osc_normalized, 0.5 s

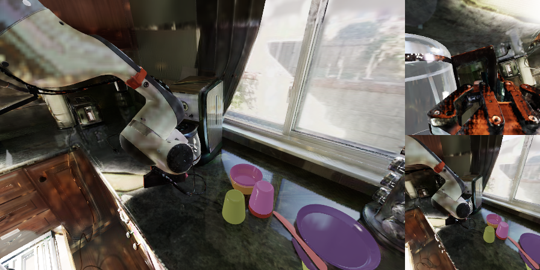R 467 159 116, 18 87 -45, -92 32 25, 18. Camera 234 -399 491, 60 65 -47, 72 -69 -4

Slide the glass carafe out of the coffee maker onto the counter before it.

[-0.266, -0.322, 0.000, 0.000, 0.000, 0.000, 0.99]
